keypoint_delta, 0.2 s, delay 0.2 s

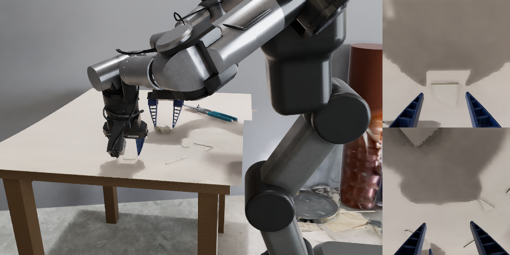R -89 413 1114, -6 93 -37, 99 0 -14, 56. L -185 443 961, 1 95 31, -100 -1 5, 53. Camera 483, 0 36 93, 100 0 0

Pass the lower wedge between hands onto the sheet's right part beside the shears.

R500500500500500500500500500 L501511501495499499504499498
